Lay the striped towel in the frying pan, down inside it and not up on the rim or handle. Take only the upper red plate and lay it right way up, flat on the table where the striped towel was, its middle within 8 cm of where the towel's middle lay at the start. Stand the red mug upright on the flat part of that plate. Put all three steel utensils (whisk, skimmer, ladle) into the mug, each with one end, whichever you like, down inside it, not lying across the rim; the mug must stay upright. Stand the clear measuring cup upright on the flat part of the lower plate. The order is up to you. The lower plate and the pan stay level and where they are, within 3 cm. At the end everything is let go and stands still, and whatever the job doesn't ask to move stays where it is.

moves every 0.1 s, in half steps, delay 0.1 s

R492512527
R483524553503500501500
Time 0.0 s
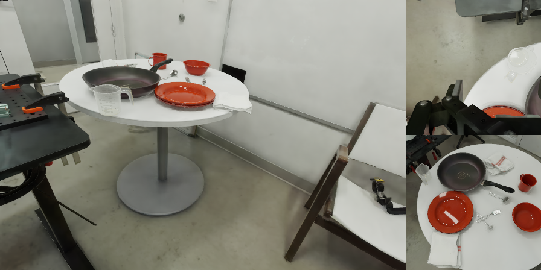C532 R436501394503598479429517569089e335399351

R483526557
R481532568
R479534577504504499500
R476538586504504499500
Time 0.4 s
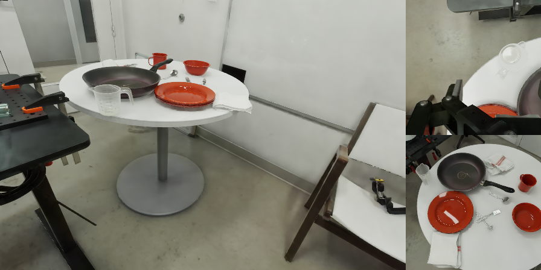C532 R433505402503598479429516568089e337399352

R483530567504504499500
R483532567504504499500
R481532573504504499500
R478536585507506500500
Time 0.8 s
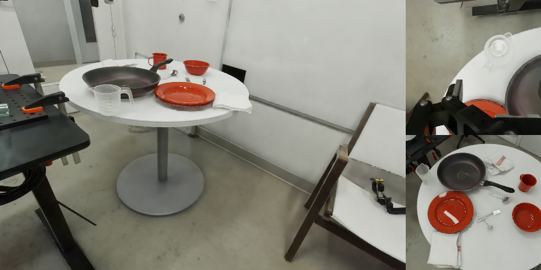C532 R430510412503598481429515568089e341398356

R483528567504504499500
R484530569
R484530576504504499500
R480534588506506501500
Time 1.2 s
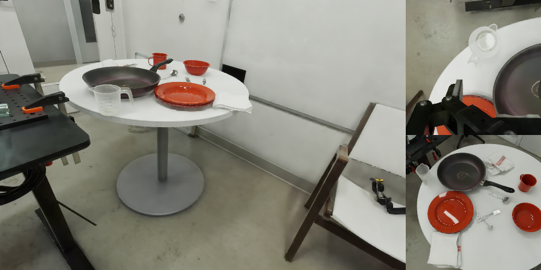C532 R426515421503598483429514569089e345397360

R488526571506506501500
R487528574503504501500
R488530578503504501500
R481534590506504501500
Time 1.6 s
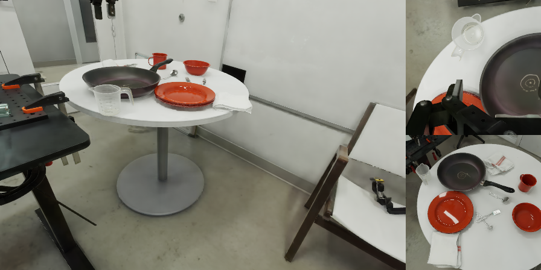C532 R423519431502599484429513569089e349397365

R486526572504504502500
R485528575504504502500
R486530579504506499500
R481534590504506499500
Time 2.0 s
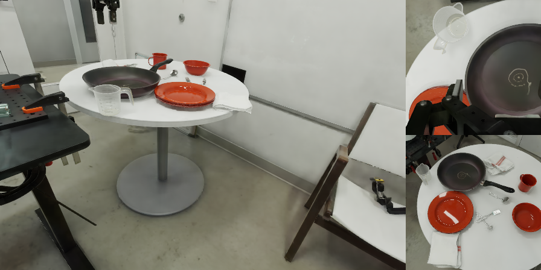C532 R420524441502599486429511570089e353397371

R484528573503504501500
R484530576504504502500
R484532581506506501500
R479536591506506501500
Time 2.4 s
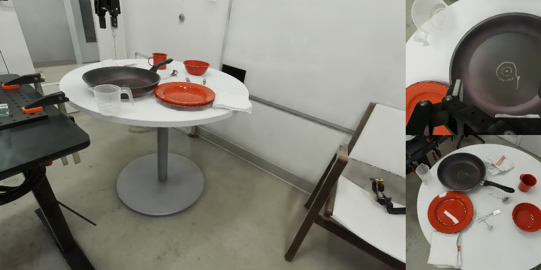C532 R417528451502599487429510570089e358398378

R484528573504504502500
R482530577504504502500
R483532582506506501500
R479536591506506501500
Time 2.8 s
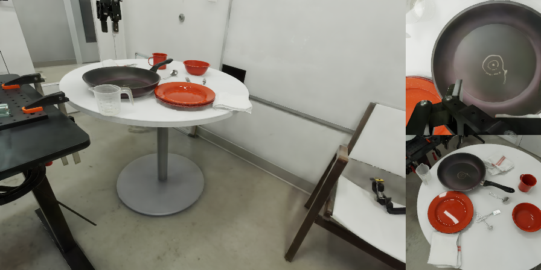C532 R414533461502599489430509570089e362400385

R483530574504504502500
R482532577
R483532582504504502500
R480536593506506501500
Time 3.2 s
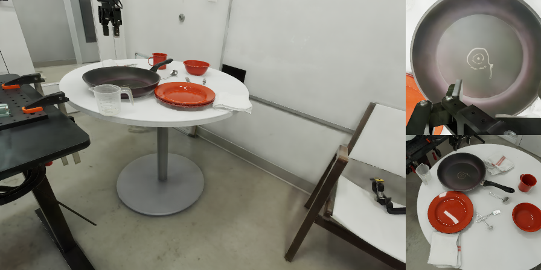C532 R411537471501600491430508571089e365403392

R484528573504506499500
R484532576504504499500
R484534581
R481536590504504499500
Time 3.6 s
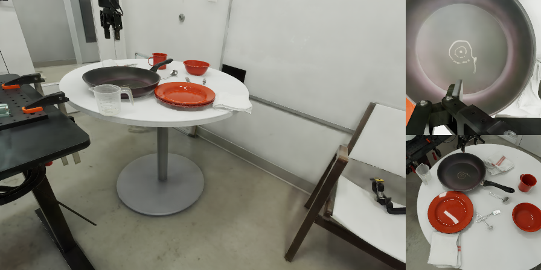C532 R408542482500600493430506572089e368406399

R489530573
R488532575
R489534580503504498500
R484538590
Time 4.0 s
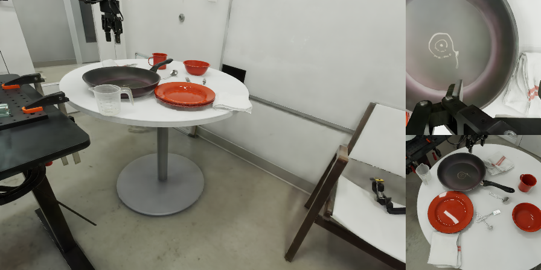C532 R404546492500600494431504572089e371411406

R489530573
R487532577504502499500
R487534581
R484538590
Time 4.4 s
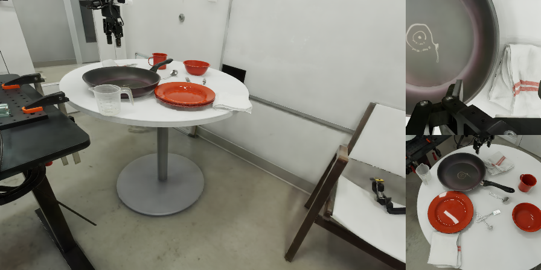C532 R401551502499600496431503572089e372416413

R489530573503504498500
R489532573
R491530569503504498500
R493526568
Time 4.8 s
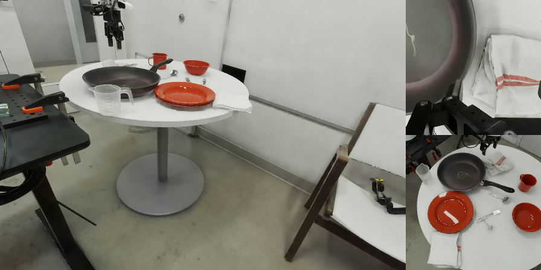C532 R398555512499600497431501573089e373422419

R492524563
R494522555
R497518546
R499514534501502497500
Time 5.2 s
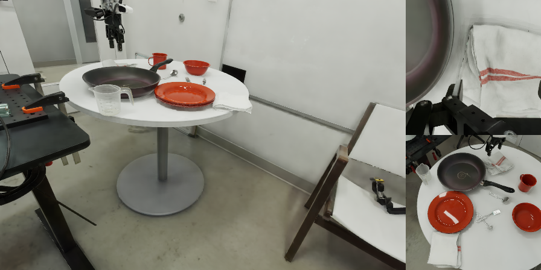C532 R396559520499600499432500573089e374427424

R500510529
R501508523
R500508524
R498508523
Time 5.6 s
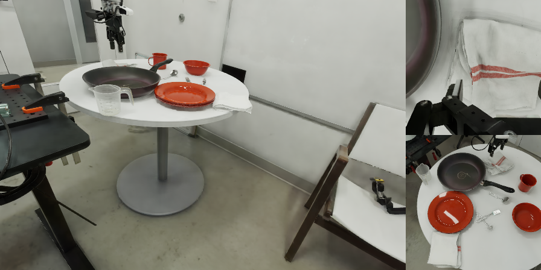C532 R395561524499600500432499573089e374430426

R499506520
R502504513
R504502509
R505500504
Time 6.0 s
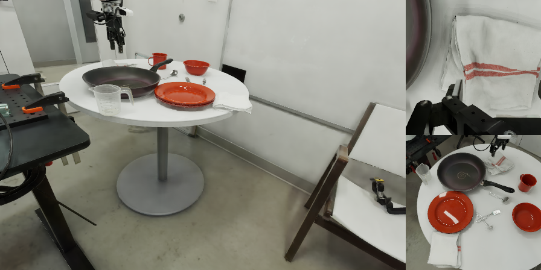C532 R394562526499600501432498573089e374432428

R506498501
R506498501
R504498499
R503498501
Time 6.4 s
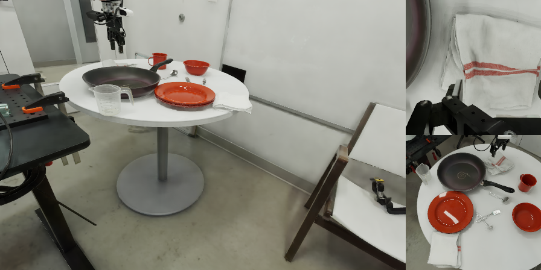C532 R395562526499600501432499573089e374432428

hold
hold
hold
hold
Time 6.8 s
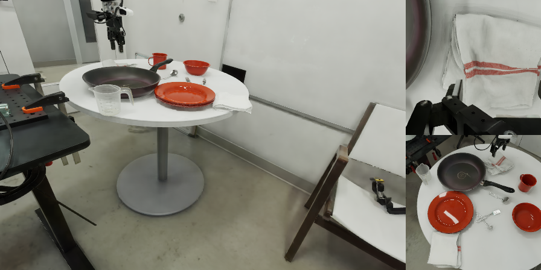C532 R395562527500600499432500574089e374433429

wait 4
R504528502
R511558505
R512566507
R509582510
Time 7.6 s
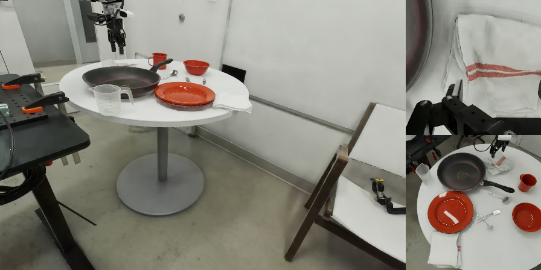C532 R395565526500600498432502574089e374435430

R506590516
R504578517
R501568516507500500500
R504558517507500500500
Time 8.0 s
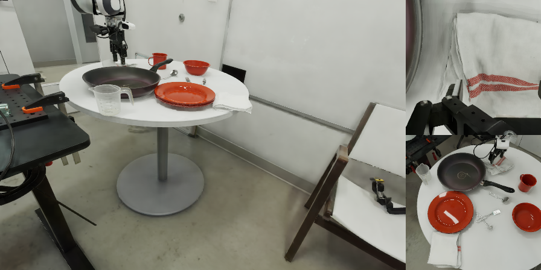C532 R396577525500600497432502574089e375442433

R503538515
R504528507
R505522504503500501460
R504520502503500501460
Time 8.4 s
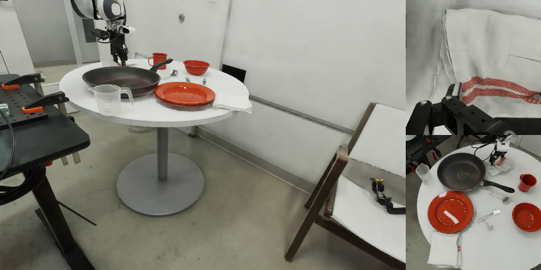C532 R396580527500600499432501574088e376444435

R504516499502500499460
R502520492500500500460
R500520486498500501460
R498526482498500501460
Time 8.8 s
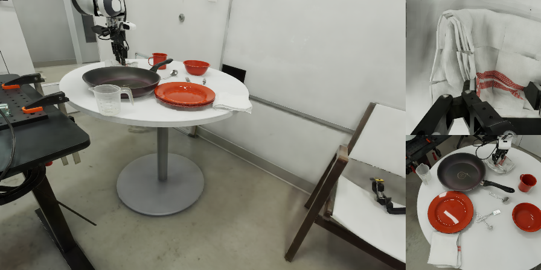C532 R397576530501600500432500574054e375443434

R495528479498500501460
R494528477497500502460
R495526475497500502469
R494520473497500502478
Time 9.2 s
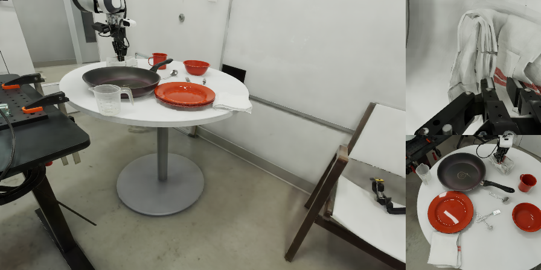C532 R397573531501600501432500573018e375442434

R493516471495500503487
R493510471495500503491
R493476471495500503491
R494440473497500502491
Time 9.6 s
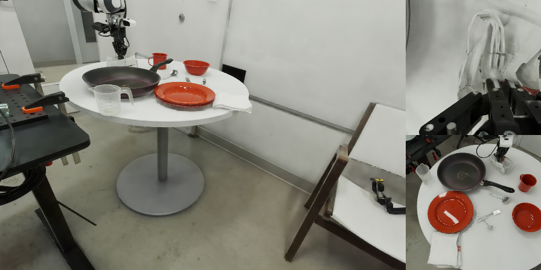C532 R397573531501600501432500573009e375441433

R492394474
R492356477
R489332476
R485324474
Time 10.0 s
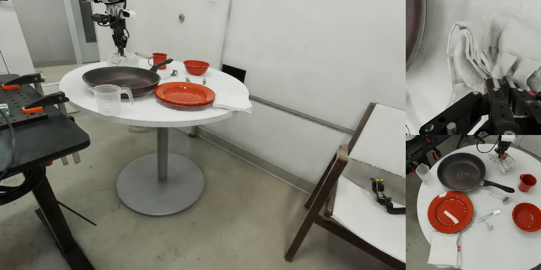C532 R398561531503600500432502574009e374435430

R484352472500500507491
R484382472500500507491
R485432474500498507491
R486468476500498507491
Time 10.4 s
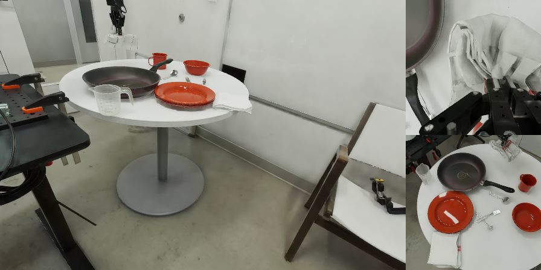C532 R398539530504600499433503575009e371425424

R487492480501498509491
R486500483501498509491
R487498485501496509491
R488494489503496508491
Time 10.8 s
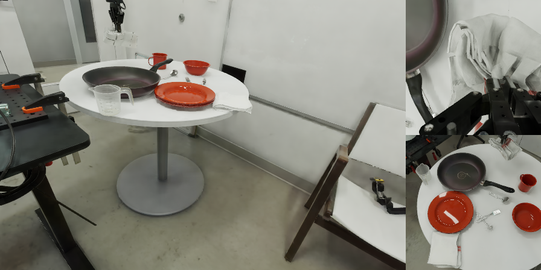C532 R398537529503600499434503575009e370424422

R491492490502496506491
R494492492
R497492495
R499496498
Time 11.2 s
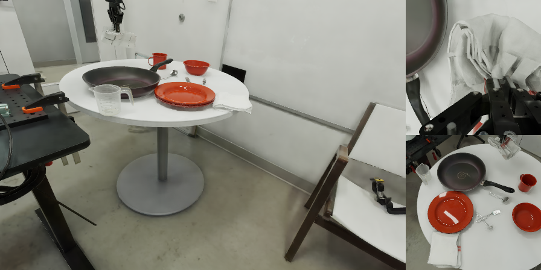C532 R397536527500600499433501574009e371423421

hold
hold
R501504504
R501504504
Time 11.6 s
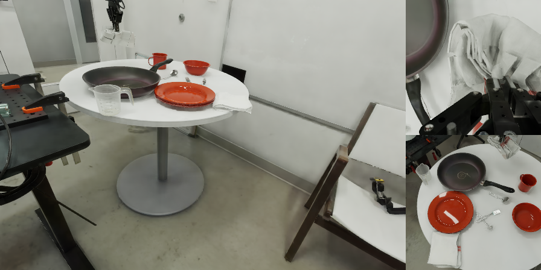C532 R396536527500600499432501574009e371422420

R502502506
R501502504
R502502503
R502502503
R502502503
R512502475
R525502447
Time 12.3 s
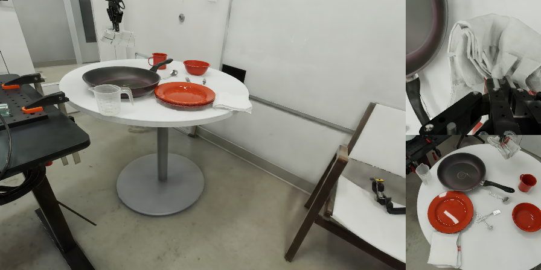C532 R396536527500600499432500574009e371422420

R524502446
R527496426
R528492416
R529492403
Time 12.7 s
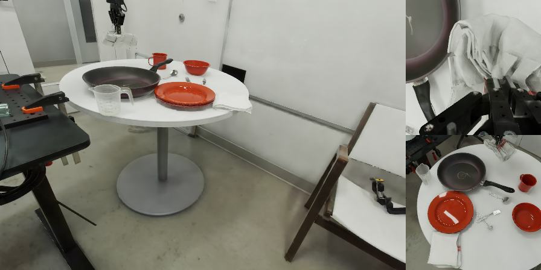C532 R401538520500600499432500574009e372419417

R532494397
R531496392
R531498392
R529500393
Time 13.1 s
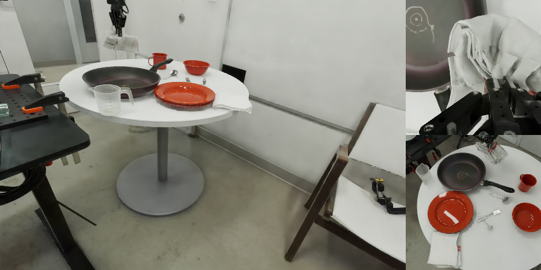C532 R406539507499600499433500574009e372414410

R531500395
R529500396
R530500398
R530500398
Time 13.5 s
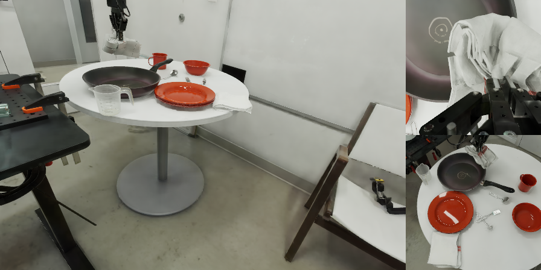C532 R412540493499600499433500574009e371410403

R529500401
R530510405
R528520409
R525526418
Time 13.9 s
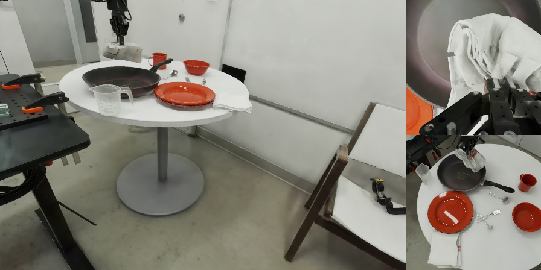C532 R417543479499600499433500574009e371407397

R518546437
R512562453
R507564471
R505570487
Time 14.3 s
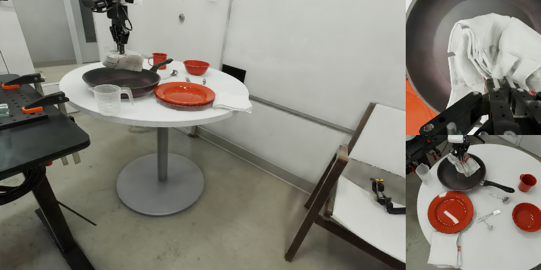C532 R420550469500600499433500574009e373407396

R508570497
R508564502
R509556503
R511542505
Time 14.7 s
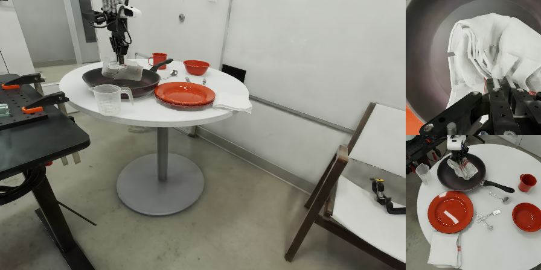C532 R419560467499600500433499574009e376410400

R512534507
R513528508
R514524510
R514524510
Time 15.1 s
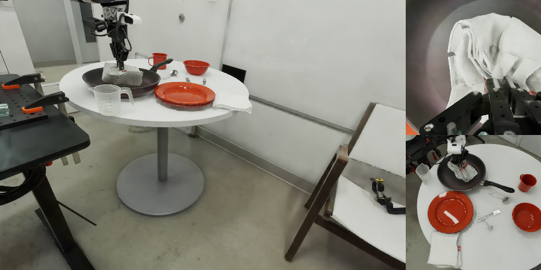C532 R419565466499600500433499574009e379412403

R514524510
R514526510
R513522508
R511516509
